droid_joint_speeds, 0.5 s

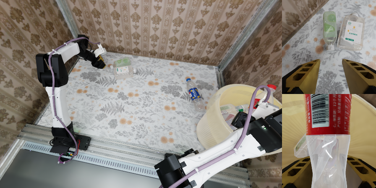R joints -58 51 61 -57 -11 -25, 165 -490 252, 52 -45 -73, -50 -85 17, 52. L joints 5 129 109 -47 32 53, 524 290 93, 38 -48 -79, -78 -63 0, 53. Camera -92 -100 751, 53 10 -84, 19 -98 0

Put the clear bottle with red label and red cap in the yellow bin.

[0.01, -0.08, -0.22, 0.16, 0.00, 0.01, 0.21, 0.00, 0.00, -0.01, 0.00, 0.00, 0.00, 0.44]
